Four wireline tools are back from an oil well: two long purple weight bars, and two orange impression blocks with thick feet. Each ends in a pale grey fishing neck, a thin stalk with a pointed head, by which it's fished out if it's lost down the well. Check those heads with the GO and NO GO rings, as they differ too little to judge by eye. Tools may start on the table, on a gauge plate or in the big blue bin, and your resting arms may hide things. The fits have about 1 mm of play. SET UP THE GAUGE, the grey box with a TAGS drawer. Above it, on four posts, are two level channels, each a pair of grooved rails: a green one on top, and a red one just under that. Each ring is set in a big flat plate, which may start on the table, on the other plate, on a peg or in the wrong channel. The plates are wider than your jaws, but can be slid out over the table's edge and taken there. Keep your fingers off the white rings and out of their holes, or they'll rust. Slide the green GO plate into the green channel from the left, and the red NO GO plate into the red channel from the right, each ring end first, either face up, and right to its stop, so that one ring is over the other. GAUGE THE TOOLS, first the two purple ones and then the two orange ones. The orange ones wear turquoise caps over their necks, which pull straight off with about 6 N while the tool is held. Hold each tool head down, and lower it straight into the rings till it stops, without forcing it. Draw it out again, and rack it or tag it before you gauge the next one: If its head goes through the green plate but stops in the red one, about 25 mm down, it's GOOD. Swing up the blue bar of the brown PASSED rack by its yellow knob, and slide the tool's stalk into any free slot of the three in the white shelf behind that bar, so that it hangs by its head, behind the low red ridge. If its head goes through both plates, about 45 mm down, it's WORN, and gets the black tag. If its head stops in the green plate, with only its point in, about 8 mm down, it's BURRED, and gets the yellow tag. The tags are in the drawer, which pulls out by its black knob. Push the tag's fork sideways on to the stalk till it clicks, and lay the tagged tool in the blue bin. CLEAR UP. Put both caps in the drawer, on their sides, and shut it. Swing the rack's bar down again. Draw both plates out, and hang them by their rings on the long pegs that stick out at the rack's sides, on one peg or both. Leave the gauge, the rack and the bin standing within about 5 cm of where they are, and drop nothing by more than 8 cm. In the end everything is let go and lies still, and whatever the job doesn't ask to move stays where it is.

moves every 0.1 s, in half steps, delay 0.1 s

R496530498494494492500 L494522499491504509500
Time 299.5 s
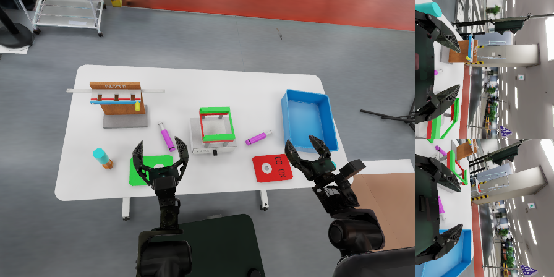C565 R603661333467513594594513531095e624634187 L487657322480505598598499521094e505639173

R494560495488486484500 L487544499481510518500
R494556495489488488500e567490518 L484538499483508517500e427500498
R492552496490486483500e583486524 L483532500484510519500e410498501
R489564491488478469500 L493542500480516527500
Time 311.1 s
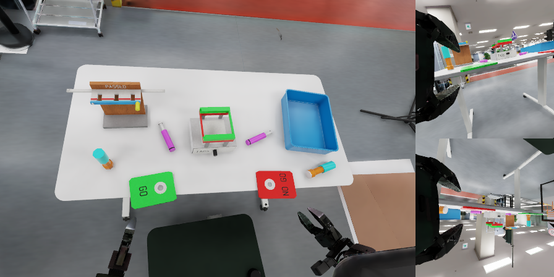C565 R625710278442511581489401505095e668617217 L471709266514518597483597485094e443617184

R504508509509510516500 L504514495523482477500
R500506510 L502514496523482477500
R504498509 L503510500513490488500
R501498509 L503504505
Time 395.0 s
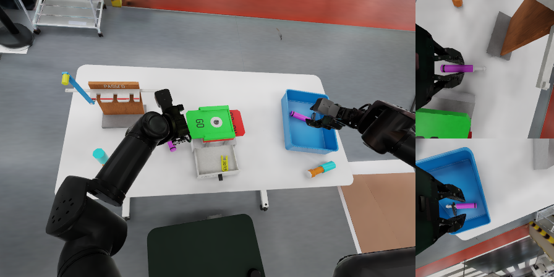C565 R639687368490583555531451581040e670593262 L494705337489597524592501540024e466619251

R461482476497498507500 L503454510507512500490
R451478469499500508500 L503452508508518501490
R438474468500498510500 L507442510510522500490
R458484476500498507500 L503460508507514500490
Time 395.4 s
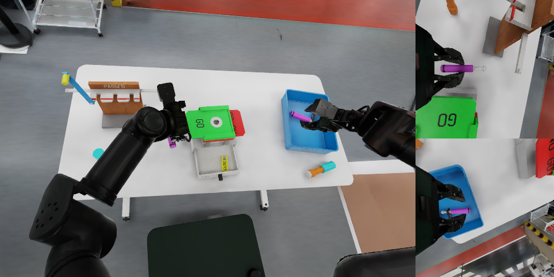C565 R629683363485583554534453582040e672591260 L495696337492595529596500529024e462617250

R461482476499498508500 L501462509507514503490
R451480469497500510500 L507454507508520501490
R440474467500498510500 L510446510511524502490
R458482476499498506500 L500462507507514503490
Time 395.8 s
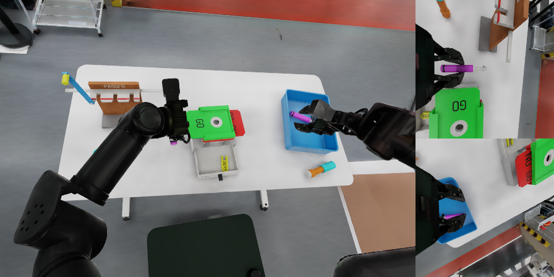C565 R619679357479582553536456582040e673590259 L497688338495594535599499516024e458614249

R461484476497498507500 L503464508508514504490
R447478471498500511500 L509458506509522506490
R441474469499498513500 L513452508511524505490
R441476466498498514500e505506489 L513450511512526506490
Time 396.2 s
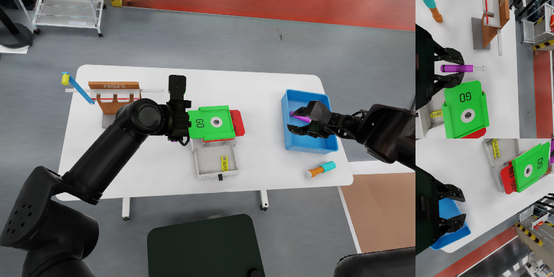C565 R608675352473581552538460583040e673589258 L499681338498592540600501502024e455611249

R443476465498498514500e503508488 L516450508512528506490
R453484472498498511500 L512460506511522505490
R453484472498498514500 L511460509512524506490
R446480470498498518500 L517456507513530511490e493486505
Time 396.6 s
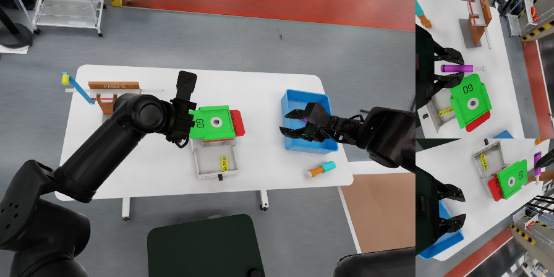C565 R598671346465578551541464584040e674590257 L503673339502588547598506484024e453607250

R447478467497496520500 L523450508515534511490e495486506
R454482469496498518500 L527452510517534510490
R458482476497498517500 L526458509517532513490
R460484475498496518500 L525462507515532514490
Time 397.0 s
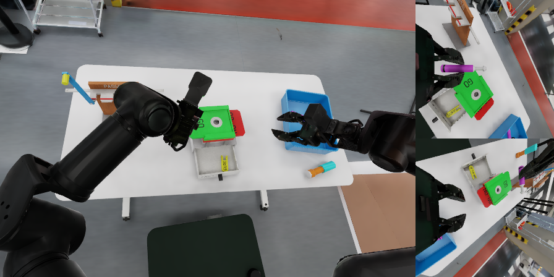C565 R587666341453574549545472585040e675589255 L508665340507584554591517462024e451605251

R467486477498498518500 L526466506515534514490
R472490478496498518500 L523468508516532516490
R473492480496498518500 L522472507517532517490
R477492485496498518500 L523476505517532517490
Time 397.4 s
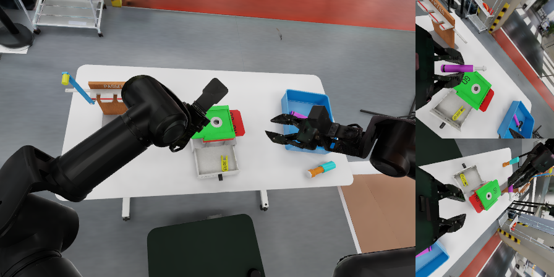C565 R579663337442567547546480586040e676589253 L513660342512579561577532444024e450601252

R480496485496498518500 L522478504517532517490
R482496486498498518500 L523480505517532517490
R485498486496498518500 L521482505516530518490
R488502484494498516500 L521482505516530518490
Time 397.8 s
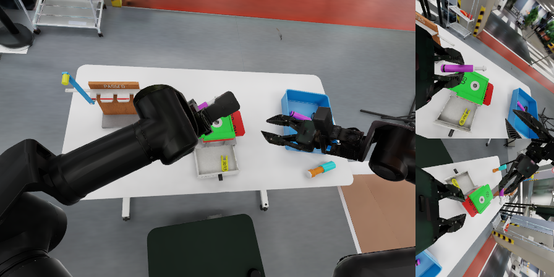C565 R574660334432558545547487587040e677589251 L518657342517573566557547433024e447596252

R489500488496500518500 L519484506518530519490
R490502485496498518500 L518486504520528520490
R491504487496498518500 L516490501518528522490
R492504489496498518500 L518490502517528520490
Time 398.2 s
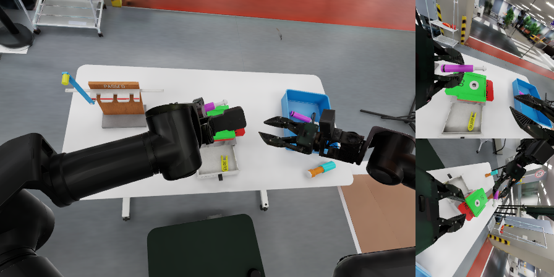C565 R571658333424549543547495588040e677590250 L522654343522567571534563430024e446590253

R496506491496500508500 L515490504518526522490
R501508494 L513492505519526523490
R498502497 L517494503517528524490
L516494501516526523490
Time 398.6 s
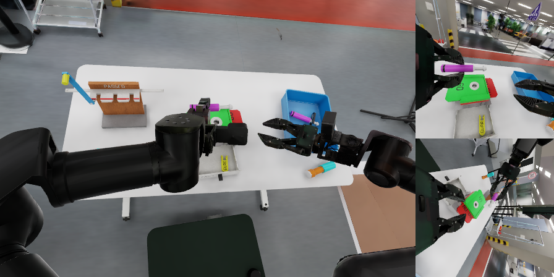C565 R570659332422546543547499588040e677591249 L525653344525561575509575435024e445585255

L515492504519526523490
L515492504519526523490
L514496502517524524490
L512494503519524526490
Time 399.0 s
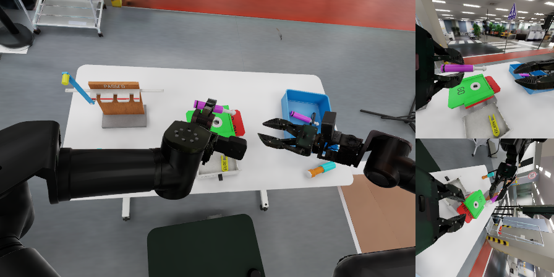C565 R570659332422546542547499588040e677591249 L528653344530556578485583446024e447579257

L513496501519524526490
L511496502520524525490e512478513
L512496503520524525490
L508500501519522526490
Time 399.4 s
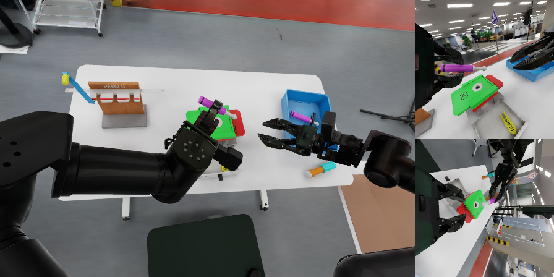C565 R570659331422546542547499588040e677591249 L531652345534550580461585463024e449574260

L508498504520522528490
L506496505521520527490
L505496507523518528490
L506496505521518529490
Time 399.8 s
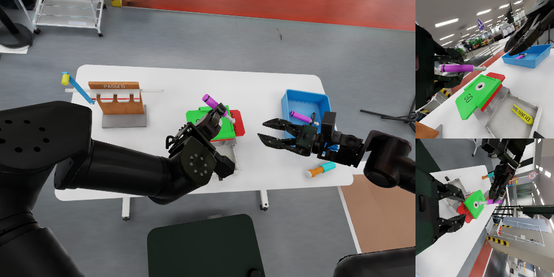C565 R570659331422546542547499588040e677591249 L533652345537545581441579483024e454570264

L508498504520520528490
L506496505523520528490
L505496507523518528490
L506498505523518528490
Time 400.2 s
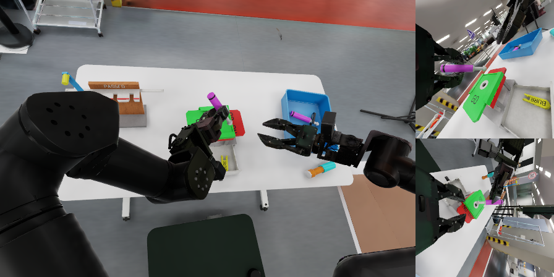C565 R570659331422546542547500588040e677591249 L535652345540540582426567504024e462566269

L503498505523518528490
L503500505522518531490
L503498505524516530490
L506496505524516530490e534504513
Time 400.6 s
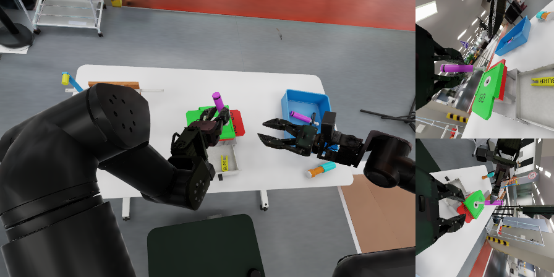C565 R570659331422546542547500588040e677591249 L536652345543535583416549523024e471563274

L505500504522516531490e530508511
L495504506523512528490
L502502503523514528490
L507504500524516530490
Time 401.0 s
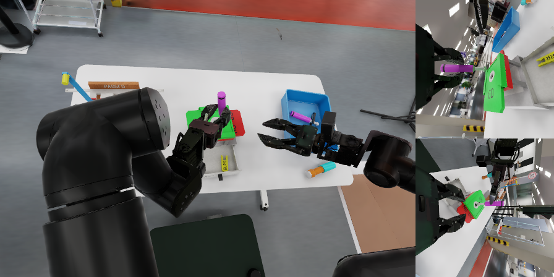C565 R570659331422546542547500588040e677591249 L537652346545530584411526539024e480564276

L507500503524516530490e526510506
L502502503524516530490e500512500
L491500509514506517490
L487502509503498505490
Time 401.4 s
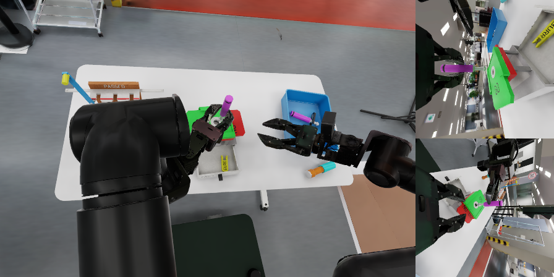C565 R570659331422546542547500588040e677591249 L540652345550526583414501551024e486565278

L496500505
L498498504
L500496503
L498496504
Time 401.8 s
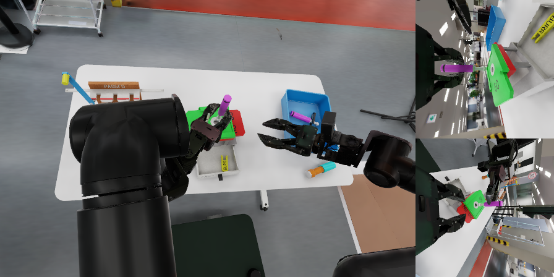C565 R570659331422546542547500588040e677591249 L539652346549526583414500551024e485566278

L498496504
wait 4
L499510498
L499520498
L498528497
L498530497e465532493
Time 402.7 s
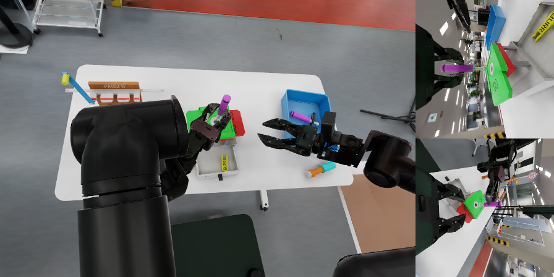C565 R570659331422546542547500588040e677591249 L538654346549526583414500550024e485568278

L499520496e456524490
L491514504
L495514503
L499518498e471522491
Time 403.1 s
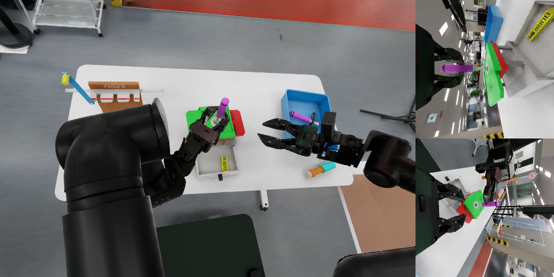C565 R570659331422546542547500588040e677591249 L538657346549526583414500551024e479572277

L500518497e464524487
L492516503
L496518501
L499514498
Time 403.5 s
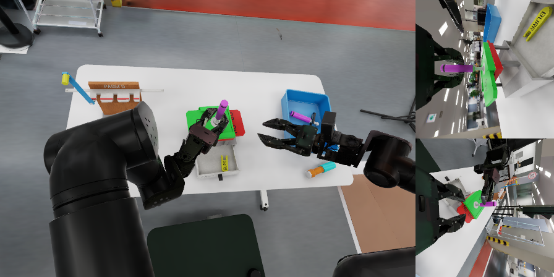C565 R570659331422546542547500588040e677591249 L538660346549526583414500551024e475576275

L502506499e475512489
Le473510490
hold
hold
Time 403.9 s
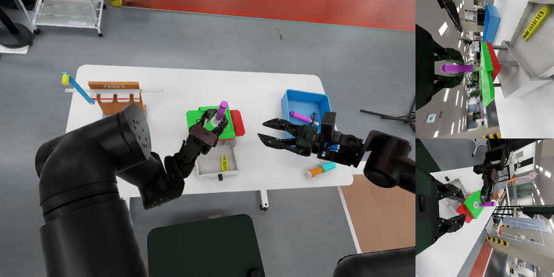C565 R570659331422546542547500588040e677591249 L538661346549526583414500551024e472577274

hold
hold
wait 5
L500506500
L500512500
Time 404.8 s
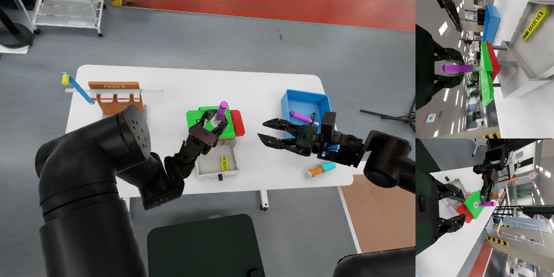C565 R570659331422546542547500588040e677591249 L538662346549526583414500550024e472578273

L500512500e476520487
L502512499e468524483
L494512502
L496512501
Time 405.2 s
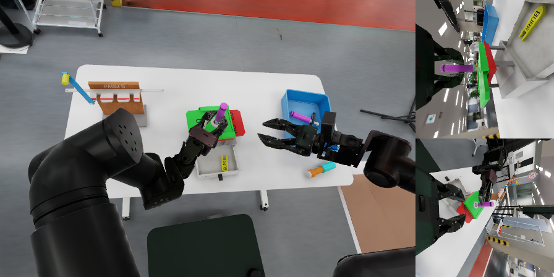C565 R570659331422546542547500588040e677591249 L539664346549526583414500551024e468581272

L497508500
L499508498e488508494
L499508498e488508494
L496508498
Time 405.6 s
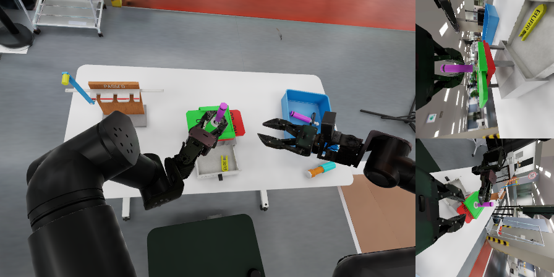C565 R570659331422546542547500588040e677591249 L539664346549525583414500551024e467583271

L498508497
L498508497
L499506498
L499506498
L499506498
L499506498
L499506498
L499506498
L499506498
L499498498
L499490498
L499490498
